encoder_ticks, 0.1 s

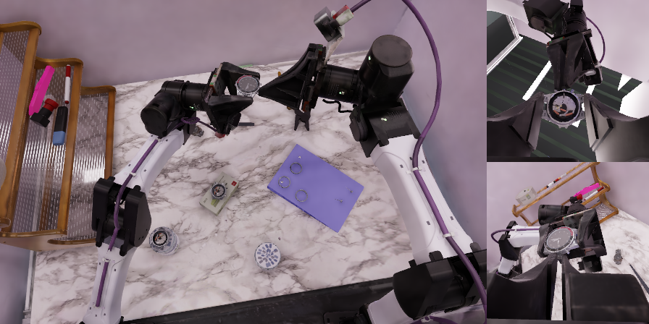R joints 8 101 98 5 -65 27, 429 -81 393, 30 95 1, 86 -26 -44, 5. L joints -23 147 129 84 77 111, 435 -50 378, -30 -94 19, 95 -31 -6, 50. Camera 74 -24 891, 39 -1 -92, -6 -100 -1
2139,3202,3162,2106,1313,2356,5,1788,3717,3512,3006,2929,3314,50

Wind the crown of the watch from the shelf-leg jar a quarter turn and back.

2152,3165,3142,2079,1342,2154,0,1789,3740,3556,3019,2932,3286,8
